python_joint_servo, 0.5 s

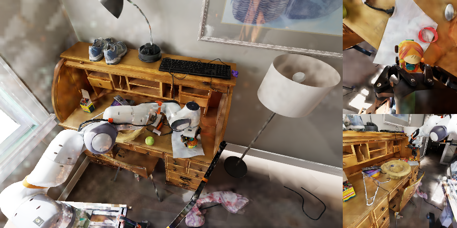R joints -26 62 -40 -66 40 119 81, 494 -605 96, 3 -5 -100, 53 -85 6, 64. Camera -104 -503 1028, 66 3 -75, 5 -100 0
arm.servo_j([-0.460, 1.075, -0.693, -1.156, 0.692, 2.083, 1.406])
arm.gripper.move(0.064)

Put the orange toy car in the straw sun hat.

arm.servo_j([-0.452, 1.060, -0.693, -1.178, 0.684, 2.081, 1.414])
arm.gripper.move(0.024)
